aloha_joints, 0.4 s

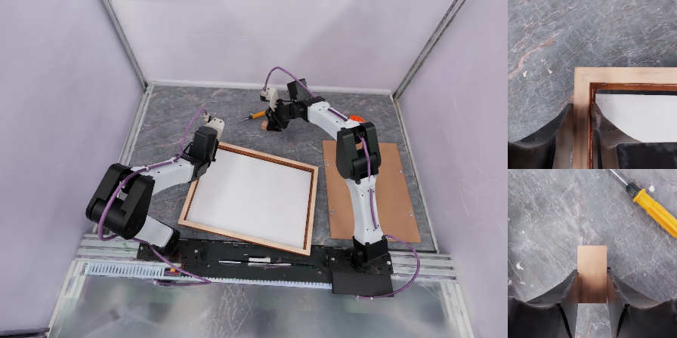R joints 24 136 110 -26 -34 -34, 493 0 70, 24 72 -65, 94 -34 -2, 25. L joints -22 84 36 10 -23 3, 362 228 90, 82 7 -56, -10 -96 -27, 16. Camera -166 33 910, 48 2 -88, 6 -100 1
[-0.391, 1.458, 0.634, 0.176, -0.399, 0.058, 0.19, 0.411, 2.380, 1.928, -0.457, -0.589, -0.597, 0.30]

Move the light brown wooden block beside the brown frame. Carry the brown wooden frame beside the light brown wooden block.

[-0.393, 1.398, 0.629, 0.225, -0.455, 0.012, 0.00, 0.418, 2.450, 1.879, -0.325, -0.540, -0.558, 0.00]
